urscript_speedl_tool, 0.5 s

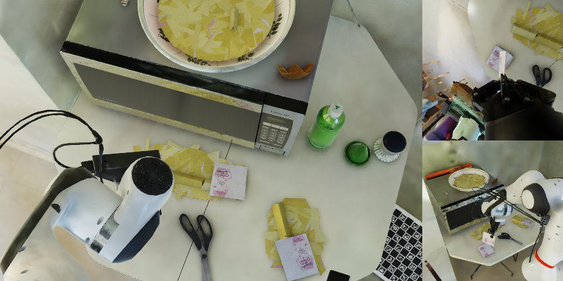R -206 1072 197, -29 96 -3, 94 29 18, 2. Camera 1218, -2 94 34, 100 2 0

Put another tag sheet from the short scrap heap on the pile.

speedl(in_tool([0.008, -0.047, 0.054, 0.34, 0.21, 0.63]), a=5)
rq_move(255)
